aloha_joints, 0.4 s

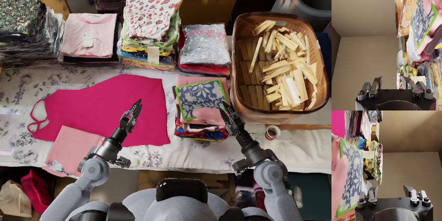R joints -92 49 44 134 -45 9 -13, 447 -180 311, 87 49 0, 0 0 100, 60. L joints 90 -41 -29 -137 51 9 3, 445 136 312, 89 -45 0, 0 0 -100, 45. Camera -14 29 1248, 42 1 -91, 3 -100 1
[1.564, -0.711, -0.509, -2.399, 0.882, 0.157, 0.055, 0.50, -1.612, 0.853, 0.768, 2.346, -0.783, 0.165, -0.236, 0.67]

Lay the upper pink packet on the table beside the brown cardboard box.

[1.678, -0.830, -0.644, -2.184, 0.976, -0.011, -0.187, 0.52, -1.612, 0.853, 0.768, 2.346, -0.782, 0.165, -0.236, 0.67]
